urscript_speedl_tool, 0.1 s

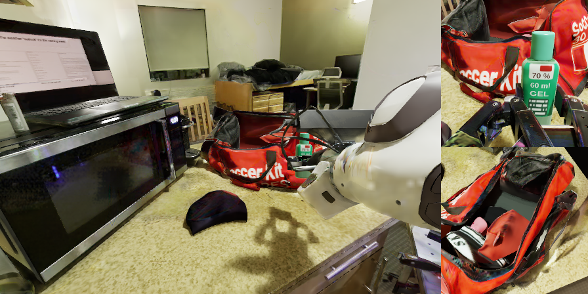R 202 232 455, 1 36 93, 100 4 -2, 39. Camera 406, -2 37 93, 100 5 0

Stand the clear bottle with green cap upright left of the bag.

speedl(in_tool([-0.074, 0.044, -0.046, 0.10, 0.60, -0.16]), a=5)
rq_move(255)
